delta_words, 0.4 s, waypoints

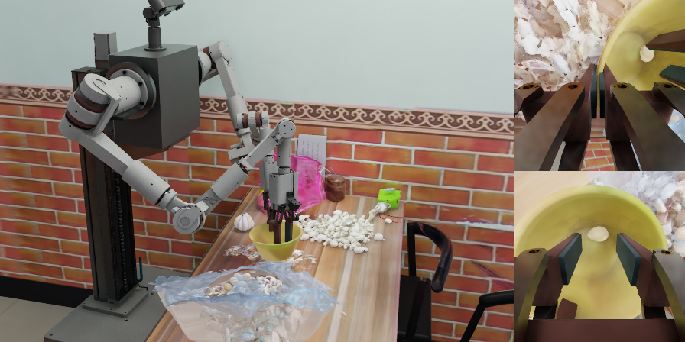R 73 769 1544, -1 98 -20, -70 -15 -70, 38. L 45 769 1630, 6 93 -36, 17 -37 -91, 2. Camera 904, 0 34 94, 100 0 0

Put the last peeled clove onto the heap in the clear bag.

R left 2 down 13 tipaway 0 open 1 L right 1 up 3 near 1 tipaway 0 close 2
